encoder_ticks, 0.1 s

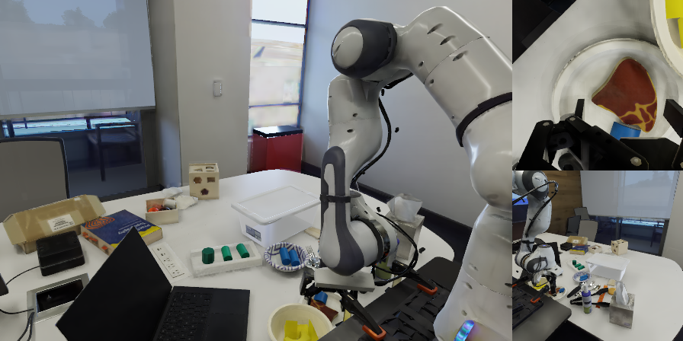R joints -4 49 3 -152 5 202 34, 324 2 20, 1 3 -100, 66 75 3, 87. Camera -87 588 664, 73 -59 -34, -61 -79 3
2003,2604,2084,319,2100,4350,2437,87

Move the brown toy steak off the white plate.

1992,2631,2087,331,2089,4379,2434,87
